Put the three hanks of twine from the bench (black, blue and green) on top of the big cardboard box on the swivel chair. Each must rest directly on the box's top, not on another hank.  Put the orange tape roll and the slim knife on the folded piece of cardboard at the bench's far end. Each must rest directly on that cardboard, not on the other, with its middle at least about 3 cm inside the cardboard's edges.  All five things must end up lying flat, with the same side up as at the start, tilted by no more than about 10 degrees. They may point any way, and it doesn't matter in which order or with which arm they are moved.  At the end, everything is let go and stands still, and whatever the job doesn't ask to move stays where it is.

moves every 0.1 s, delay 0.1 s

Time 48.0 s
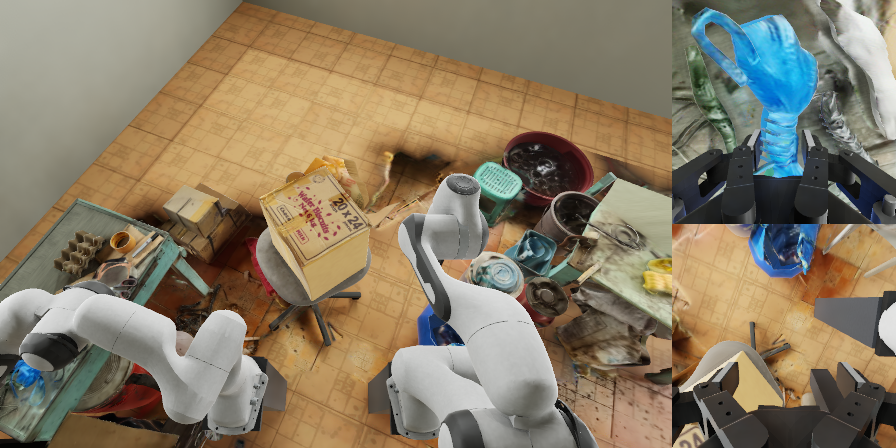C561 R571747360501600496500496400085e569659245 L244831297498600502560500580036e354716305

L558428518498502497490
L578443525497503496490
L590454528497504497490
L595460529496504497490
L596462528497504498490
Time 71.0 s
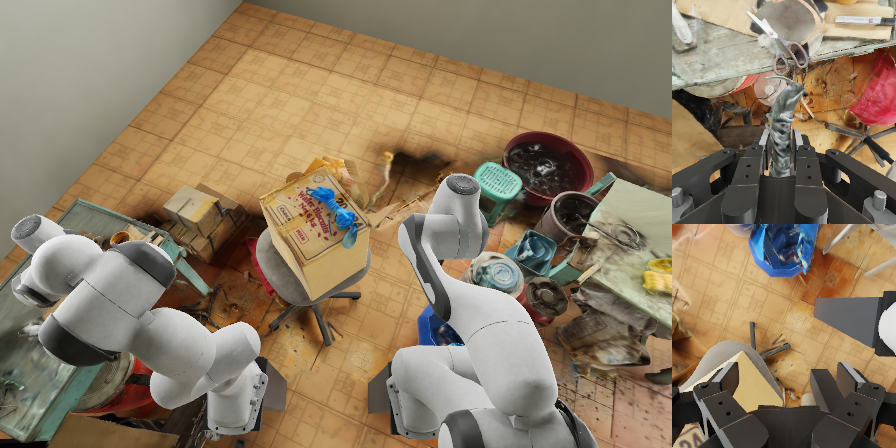C561 R571747360501600496500496400085e569659245 L330776355500600500558500581019e413654295

L587464525500519499490
L586467525500519499490
L585470524499519500490
L584472523499518500490
L582474523498518500490
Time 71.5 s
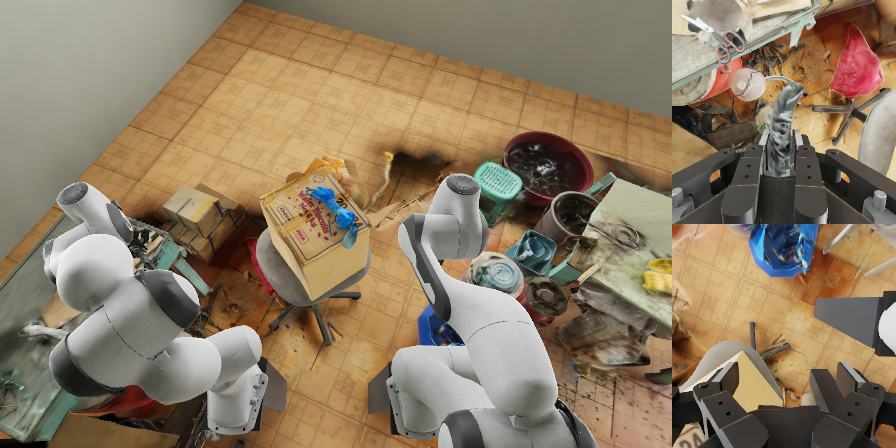C561 R571747360501600496500496400085e569659245 L361764372500600501576499565019e424652284

L581477523498518500490
L580479524499518500490
L580481525499518500490
L580482527499517499490
L581483528499517498490
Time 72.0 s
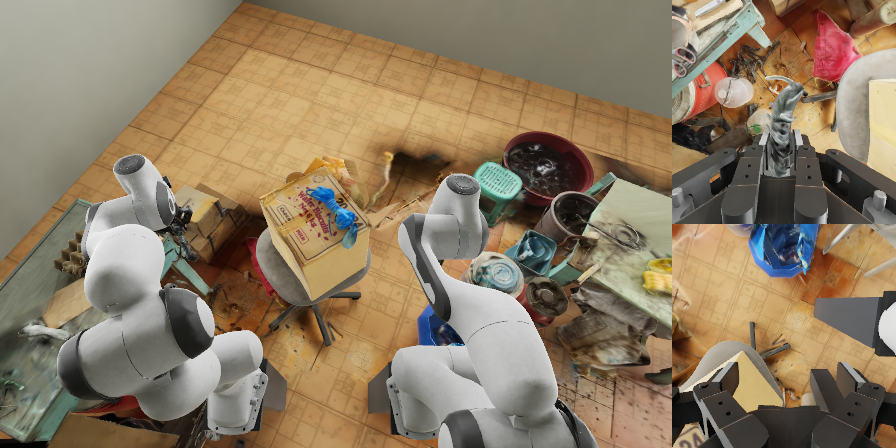C561 R571747360501600496500496400085e569659245 L390757386498600500589502545019e429651280

L580483530498517498490
L579486532498516498490
L577490534497516498490
L577496538497516497490
L576500540496516497490
